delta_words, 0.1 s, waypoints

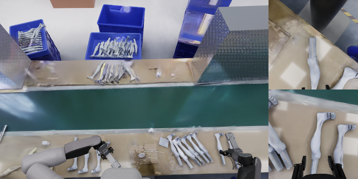R 647 1204 187, 9 93 35, 98 -15 13, 51. L -170 1219 160, 10 99 -10, -75 1 -66, 50. Camera 1309, 1 87 49, 100 -1 0

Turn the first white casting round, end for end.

R down 1 tipaway 0 close 1 L right 3 down 39 near 7 tipnear 1 ccw 1 open 1
